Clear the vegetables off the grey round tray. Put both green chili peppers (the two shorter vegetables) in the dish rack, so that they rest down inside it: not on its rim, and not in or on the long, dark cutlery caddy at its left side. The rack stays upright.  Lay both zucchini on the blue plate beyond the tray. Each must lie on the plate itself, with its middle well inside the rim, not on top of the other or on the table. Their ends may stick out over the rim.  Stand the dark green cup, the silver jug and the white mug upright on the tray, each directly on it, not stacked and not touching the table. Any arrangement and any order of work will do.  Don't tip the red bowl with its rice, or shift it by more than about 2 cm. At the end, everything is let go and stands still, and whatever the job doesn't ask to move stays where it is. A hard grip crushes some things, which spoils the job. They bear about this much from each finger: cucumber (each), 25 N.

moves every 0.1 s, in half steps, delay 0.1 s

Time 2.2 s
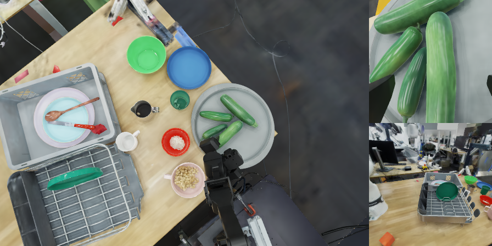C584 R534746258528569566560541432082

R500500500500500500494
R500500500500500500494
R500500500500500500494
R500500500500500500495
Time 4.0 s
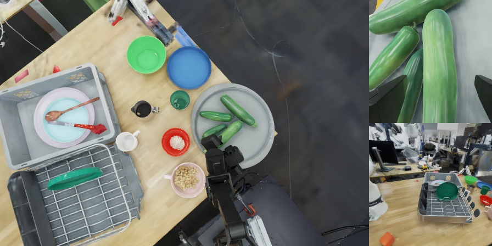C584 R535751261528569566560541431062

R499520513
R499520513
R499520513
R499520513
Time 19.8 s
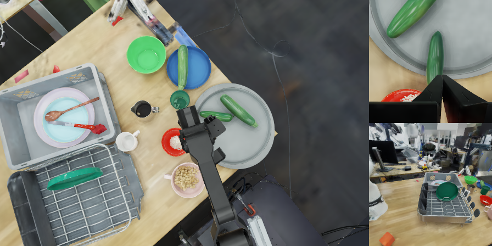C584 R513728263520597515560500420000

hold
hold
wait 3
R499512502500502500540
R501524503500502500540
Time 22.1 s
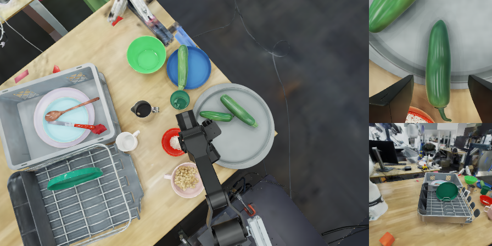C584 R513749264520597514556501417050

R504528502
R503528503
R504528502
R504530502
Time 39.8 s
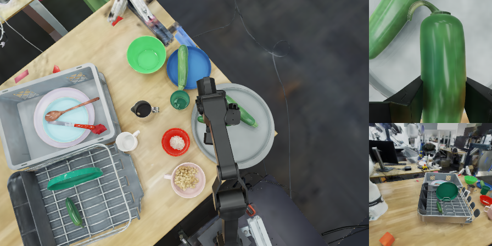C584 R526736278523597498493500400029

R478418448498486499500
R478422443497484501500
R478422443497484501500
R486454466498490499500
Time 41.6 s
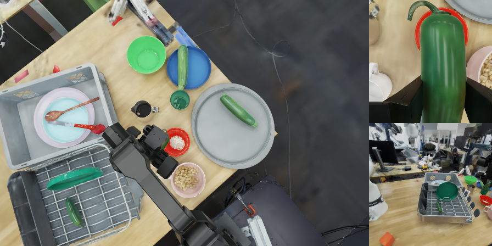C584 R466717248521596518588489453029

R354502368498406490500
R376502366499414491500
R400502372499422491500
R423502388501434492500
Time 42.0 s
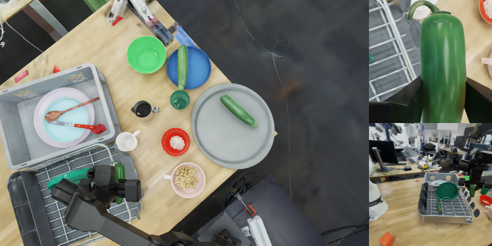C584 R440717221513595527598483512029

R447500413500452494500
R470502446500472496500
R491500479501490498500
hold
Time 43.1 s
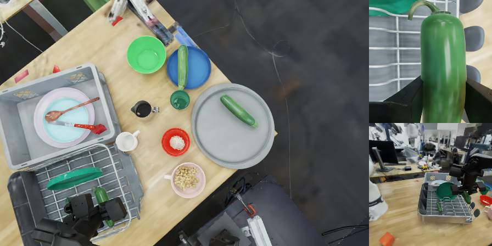C584 R433718209510595530592479535029

R499528493
R499528493
R498526495
R498528495
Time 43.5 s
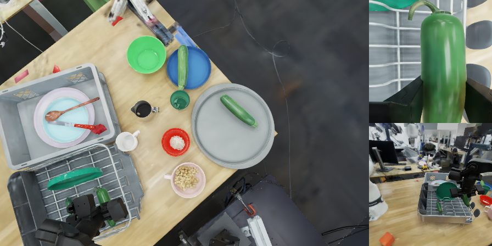C584 R433723208510595530592479535029

R497528497
R496528500
R494528500
R494528500
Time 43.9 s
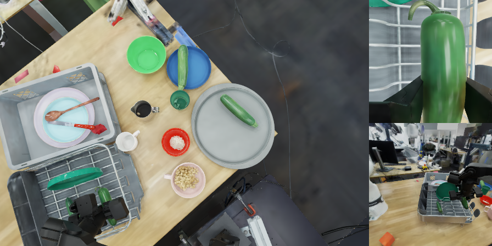C584 R432728207510595531592479534029

R496528500
R495528502
R494528504
R493528501
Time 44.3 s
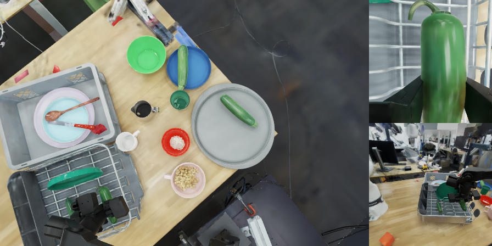C584 R431734208510595531592479534029

R495530502
R496528500
R496528500
R495528502
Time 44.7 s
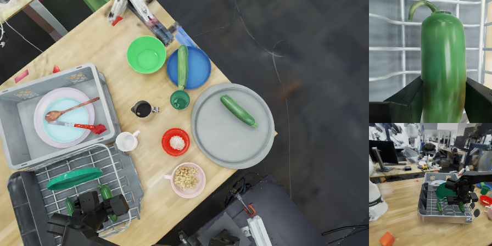C584 R430739208510595531592479534029

R493528501
R493528501
R495528502
R495530502
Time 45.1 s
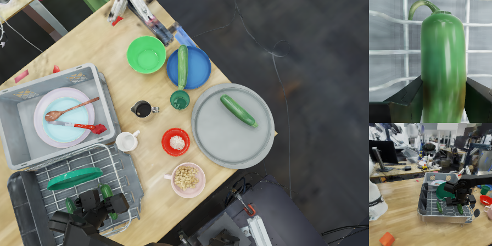C584 R429746208510595531592479534029

R497518501498500499516
R500506500498500499516
R500500500500500500510
hold
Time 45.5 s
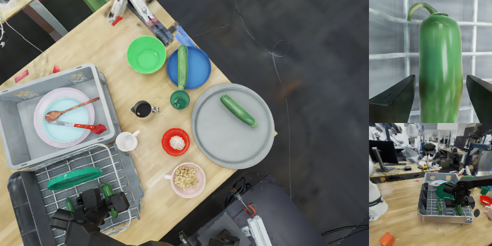C584 R429748209510595530592479534046

hold
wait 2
R502484501
R502468501
R510442508500500500520
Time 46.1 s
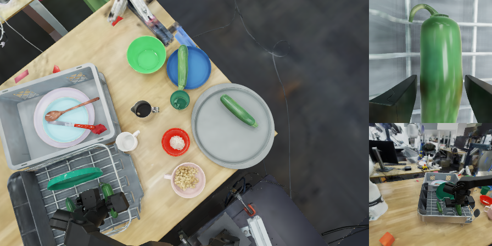C584 R428745209510595530592480534044

R521424513503500499520
R535410521505500498510
R544404525
R552406530505498498500
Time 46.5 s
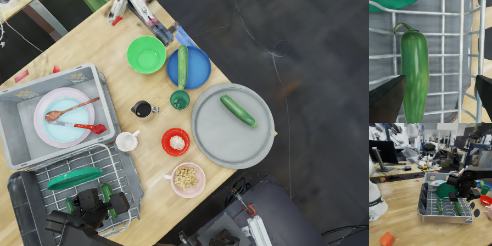C584 R433731212511594532592478534064

R554408536508498497500
R558412537509500495500
R562414539508500497500
R538448522
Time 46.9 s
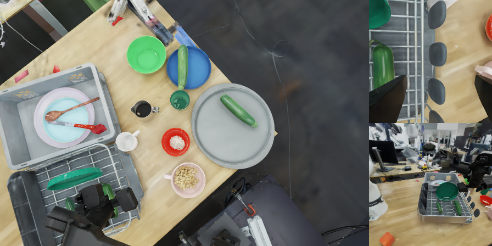C584 R446710220513592537591474533063

R512484507
hold
hold
hold
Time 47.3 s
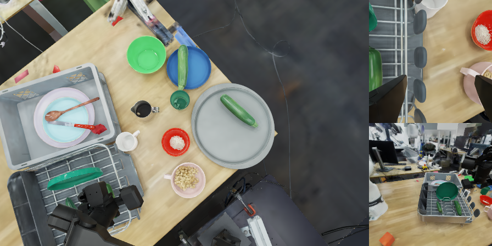C584 R447707221513592538590474534063

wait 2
R502502505
R504506512496500498500
R507510525494498500500
R511518535492496499500
R518524546491496501500
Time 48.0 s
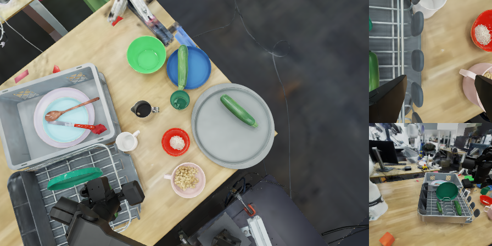C584 R448709224513593535590474534063

R524528558489496500500
R531532567487494501500
R538534574486492503500
R544540581485490505500
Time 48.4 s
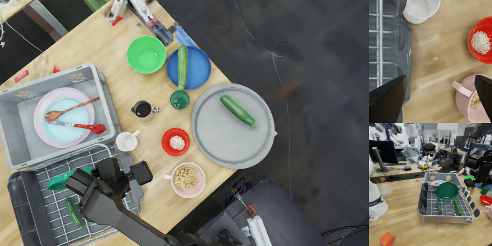C584 R455716238511596526589479540063

R554540588488490508500
R563542589489488511500
R573542591491488511500
R582542590493486512500
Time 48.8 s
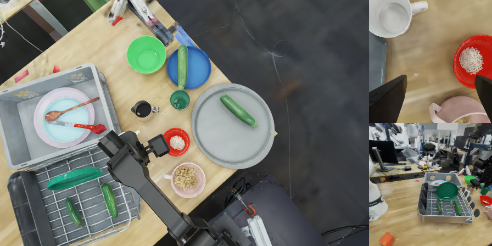C584 R465723253504598519587487547063

R593542589495486513500
R602540584498486514500
R608538578502484516500
R615536572506484516500
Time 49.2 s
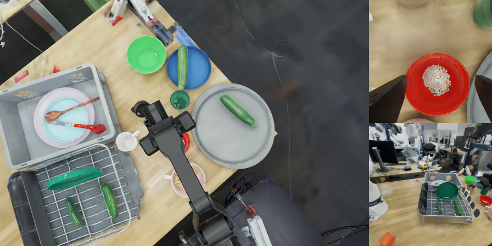C584 R487733273491598516583498556063

R620534565512486514500
R624532556514486512500
R624530545515486511500
R622526536517486507500
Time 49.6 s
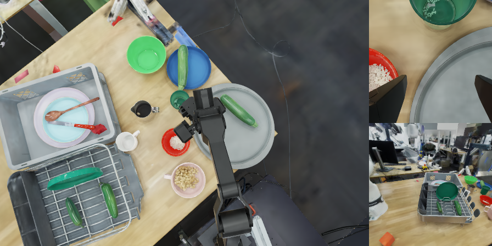C584 R512739284480595523577501564063

R618522528519486506500
R613518519520486504500
R606516510519490501500
R595514505520492500500
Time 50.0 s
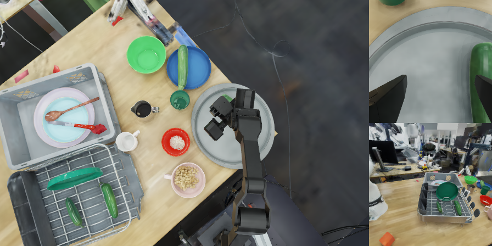C584 R535743288474591533571495570063

R582512500517492501500
R572508498515492500500
R557506498512494498500
R538506496510496498500
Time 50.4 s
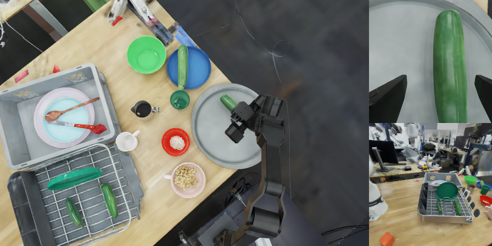C584 R548745288472587540568488572063

R522504498
R510502498
hold
hold
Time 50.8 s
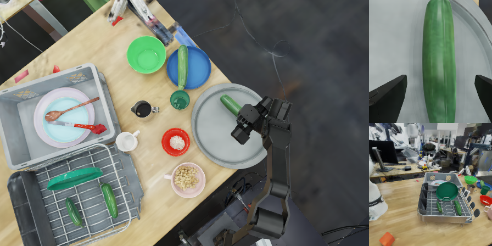C584 R552746287473586543567486573063

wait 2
R495508507
R495518511
R493526512
R495526511500498500500
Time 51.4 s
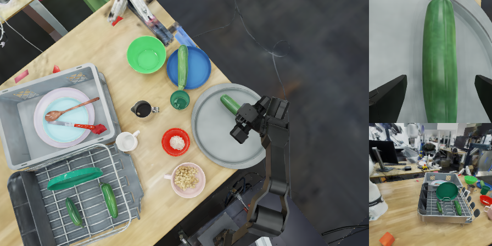C584 R551748289472586542567486573063

R498526510
R499524508
R499526508
R497526507
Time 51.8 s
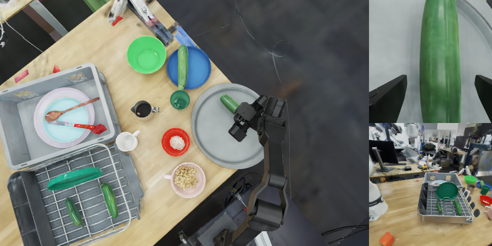C584 R551753290472586542566486573063

R497526507
R500522506
R500516504
R499508502500500500495
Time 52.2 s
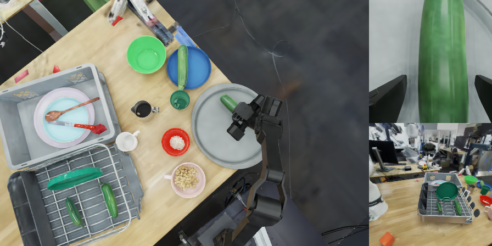C584 R550758292472586542566486574063

R502502501500500500495
R500500500500500500494
R500500500500500500494
R498500499500500500494
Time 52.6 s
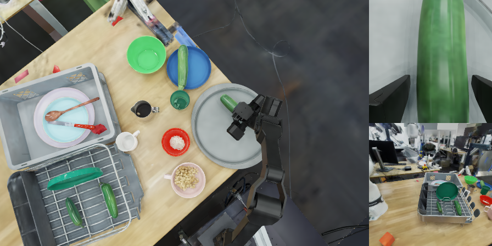C584 R551759292472586542566485574052

R500500500500500500494
R501500498500500500495
R500500500500500500494
R500500500500500500494
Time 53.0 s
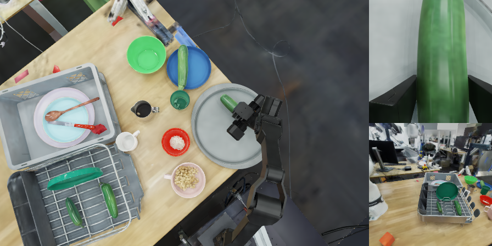C584 R551759292472586542566485574042

R500500500500500500495
R502500501500500500495
R500488500500500500507
R500476500
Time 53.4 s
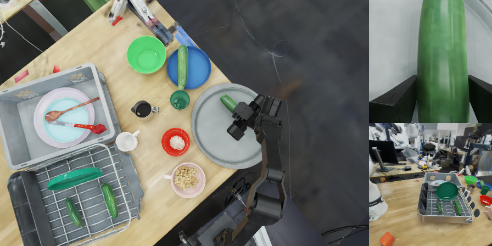C584 R550758292472586542566486574042

R500452500
R500436500
R500456500
R499482502
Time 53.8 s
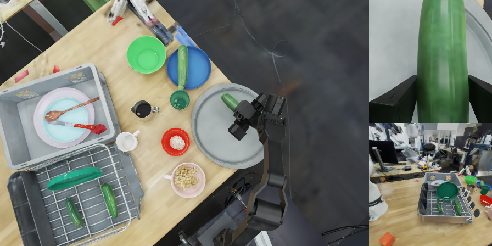C584 R551749292472586542566485574042

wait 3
R498500504
R496500514500504500500
R490500530500510500500
R483500545498518499500
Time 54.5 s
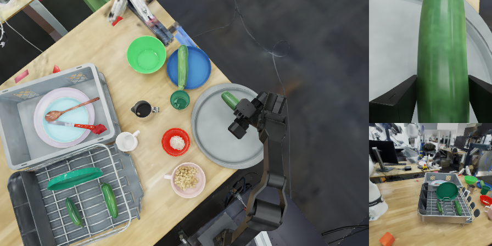C584 R550749294473586543568486572042

R476498557497522501500
R468498567499528502500
R461498573499532502500
R453498576501534503500
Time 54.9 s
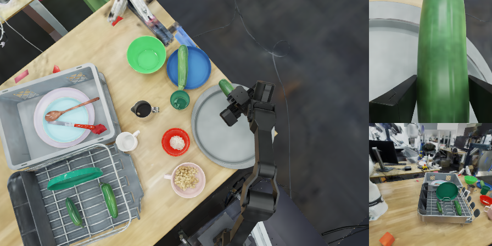C584 R544750307481587546580487558042

R445496579504536506500
R438494576506538507500
R432492574510538508500
R428492568511536511500
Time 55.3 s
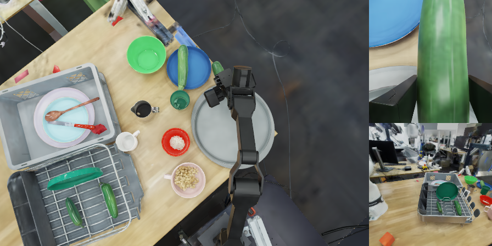C584 R533750320490585551591488539042

R424494562510536513500
R428490554512534514500
R434490544512530512500
R440492534512526512500
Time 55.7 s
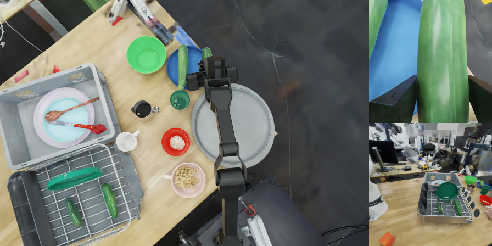C584 R519749331496581559599493515042

R447492528511520511500
R463492521507516509500
R479494513504510506500
R491496505
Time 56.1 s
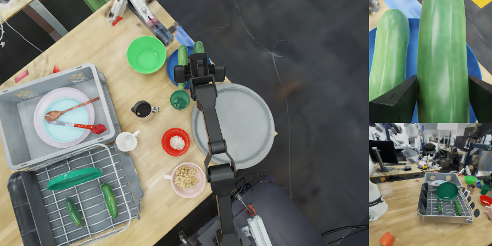C584 R509749336500577564600500501042

hold
R502496501
R502496501
hold
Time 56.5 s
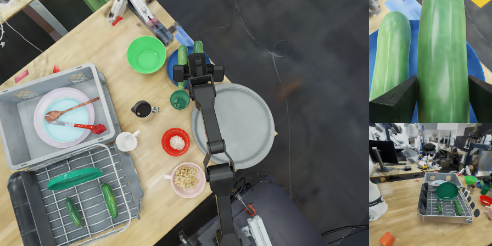C584 R509749336500577564600500500042

hold
hold
R503510503502498501500
R507520505502496501500
R505526504500494500500
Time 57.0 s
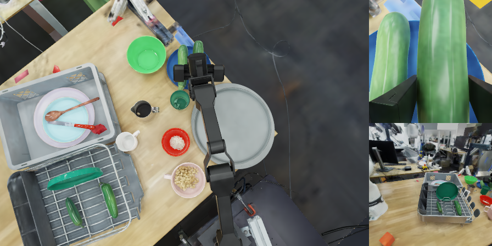C584 R509749336500576565600500501042

R502528501
R499528502
R499526502
R498518499500498500514
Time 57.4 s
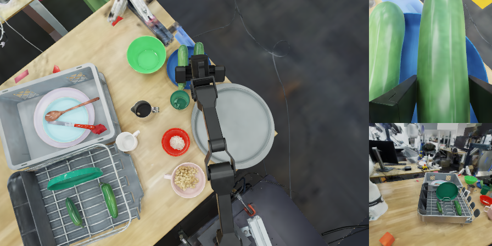C584 R510755337498576565600500503042

R501508498500498500513
R501502498500500500509
hold
R499504497
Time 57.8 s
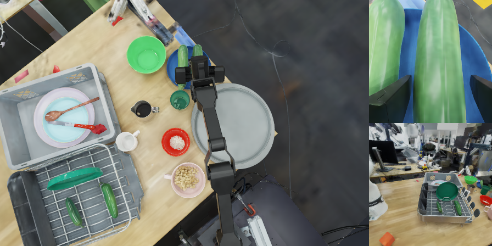C584 R510756337498576565600500504054

R501506498
hold
R500490500
R498478499
R500454500504500500500
R501438498
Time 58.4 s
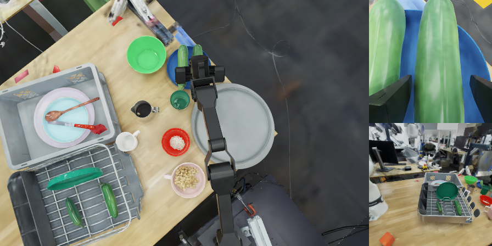C584 R510752337498576565600500504054

R499428497506500500495
R499420497508498501495
R501450498506500500494
R500484500503500499495
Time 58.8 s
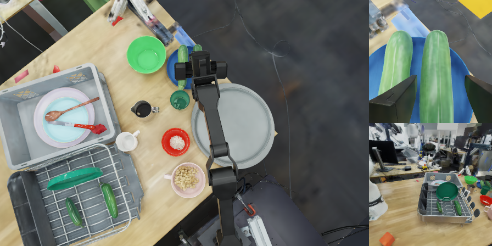C584 R510737337497572569600500504047

R500504500500500500494
hold
hold
hold
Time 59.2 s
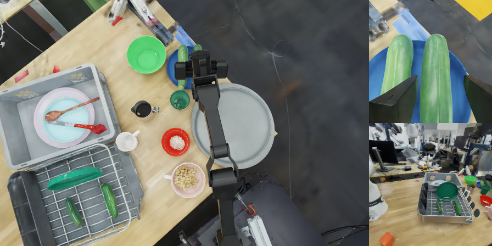C584 R510739337497573569600500504042

hold
R492502484494496498500
R473504439479484493500
R452504387464470492500
R447502352456464492500
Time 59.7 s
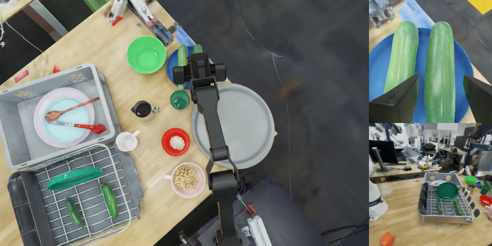C584 R507739329495579562599498510041

R455502353457466493500
R475498394472476495500
R491498453488490497500
R499500491
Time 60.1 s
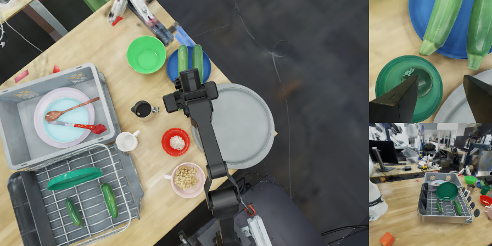C584 R499738304488591539595499531041

hold
hold
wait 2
R502508501
R504520502
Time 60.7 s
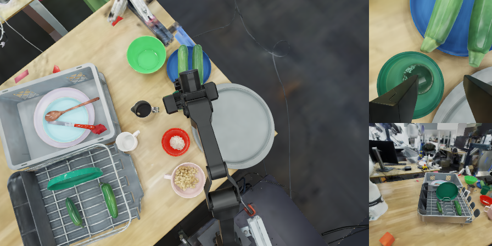C584 R499738305488591539595499531041

R504526502
R501526503
R502528501
R502528501
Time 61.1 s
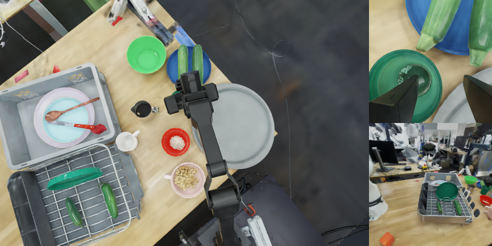C584 R500743305488591539595499530041

R500526500
R500526500
R500526500
R500524500
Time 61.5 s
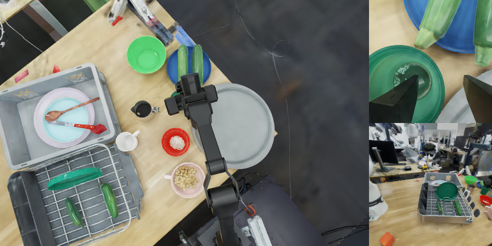C584 R500748305488591539595499530041

R500516500
R500506500500500500494
R500502500500500500494
R500500500500500500488
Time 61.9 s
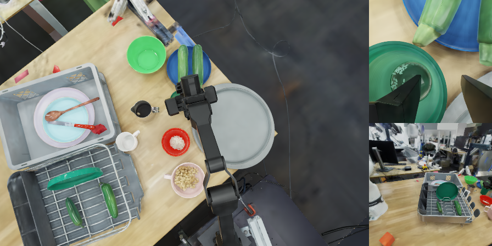C584 R500750305488591539595499530032

R500500500500500500488
R500500500500500500488
R500500500500500500491
R500500500500500500490
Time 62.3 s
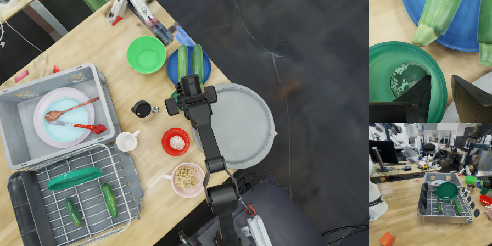C584 R500750305488591539595499530007

R500500500500500500495
R500502500500500500495
R500502500500500500495
hold
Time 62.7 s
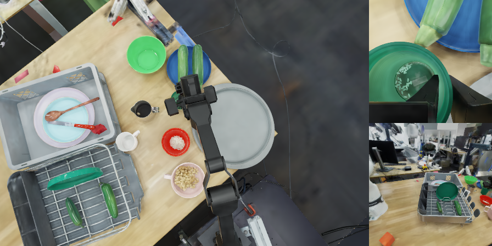C584 R499750305488591539595500531005

R501490498500500500504
R500478500
R500452500
R500432500
R500452500
R499480502
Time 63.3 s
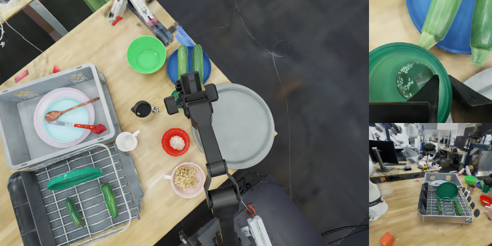C584 R500741305488591539595500530005

hold
hold
R499496502
hold
